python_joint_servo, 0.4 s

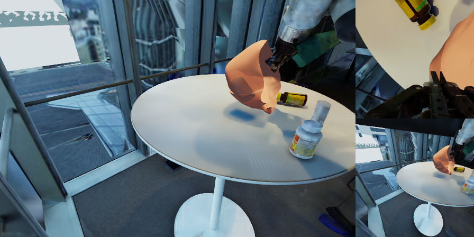R joints 4 15 -11 -124 -65 154 57, 645 -113 156, 43 -46 -78, 21 89 -41, 4. Camera 275 557 328, 74 -45 -50, -53 -85 -3
arm.servo_j([0.068, 0.261, -0.188, -2.164, -1.129, 2.692, 1.000])
arm.gripper.move(0.004)

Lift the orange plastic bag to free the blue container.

arm.servo_j([0.007, 0.426, -0.054, -1.902, -0.695, 2.352, 0.461])
arm.gripper.move(0.000)
